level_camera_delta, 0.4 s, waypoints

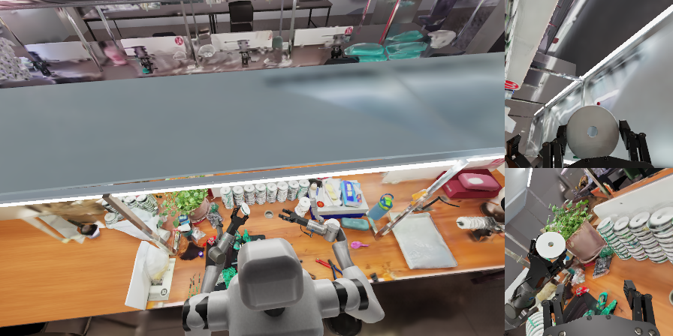R 133 1026 523, -89 3 45, 37 63 69, 72. L -74 992 527, 49 -30 82, -56 -83 4, 67. Camera 1267, -2 77 63, 100 3 0

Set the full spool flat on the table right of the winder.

R370455506505479503500 L500500500500500500488
